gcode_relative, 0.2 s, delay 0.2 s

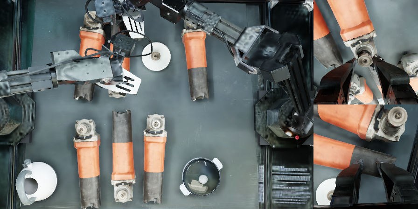R 280 90 77, -13 50 -86, 97 26 1, 24. L 88 92 113, -1 1 -100, -33 -94 0, 30. Camera 1 -8 852, 5 -3 -100, 1 -100 3

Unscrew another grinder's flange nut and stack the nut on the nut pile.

T1 G91 G1 X1.2 Y1.9 Z7.3 A0.0 B0.0 C0.0 S24.1
T2 G91 G1 X-0.4 Y-0.7 Z8.6 A0.0 B0.0 C-0.8 S0.0
